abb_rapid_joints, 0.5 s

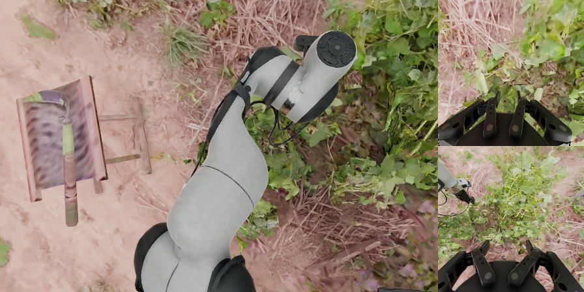R joints -6 -63 -4 -159 -1 123 -10, 348 -357 520, 47 -3 -88, 1 -100 4, 90. L joints 0 54 -32 -76 32 123 -31, 684 12 171, 2 0 -100, -13 -99 0, 45. Camera 506 139 1033, 0 16 -99, 0 -99 -16
T_ROB_R: MoveAbsJ [-6.1,-63.4,-4.3,-159.2,-1.2,123.4,-10.1], vmax, fine, tool0;
T_ROB_R: g_MoveTo 89.6;
T_ROB_L: MoveAbsJ [-0.4,54.5,-31.9,-76.4,31.7,122.7,-31.0], vmax, fine, tool0;
T_ROB_L: g_MoveTo 44.7;

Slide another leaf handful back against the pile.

T_ROB_L: MoveAbsJ [-4.5,63.7,-29.4,-68.9,33.4,125.1,-31.7], vmax, fine, tool0;
T_ROB_L: g_MoveTo 44.4;
